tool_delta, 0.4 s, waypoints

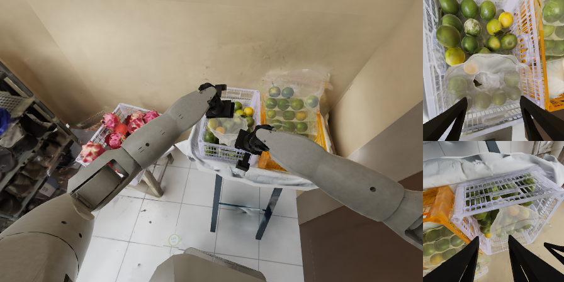R 136 653 406, -9 90 44, -93 -22 28, 41. L 60 649 559, 35 88 33, 93 -28 -25, 71. Base. Head 17 57. Camera 888, 0 84 54, 100 0 0

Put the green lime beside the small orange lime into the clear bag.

R500500500500500500501 L500501499499500500501 B519505496
